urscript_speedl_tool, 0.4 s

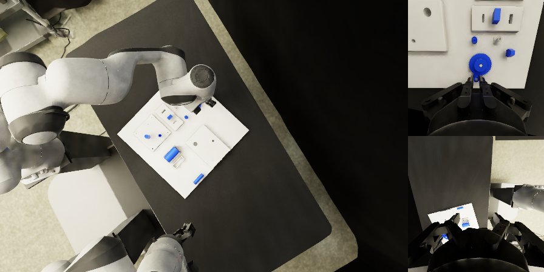R -91 862 -251, 1 100 2, -85 1 -53, 85. L -6 1136 213, 0 100 0, -73 0 68, 14. Camera 1176, 0 100 5, 100 0 0

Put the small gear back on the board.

speedl(in_tool([0.000, 0.000, 0.000, 0.00, 0.00, 0.00]), a=5) # right
rq_move(0) # right
speedl(in_tool([0.005, -0.012, -0.077, -0.01, 0.00, 0.00]), a=5) # left
rq_move(254) # left
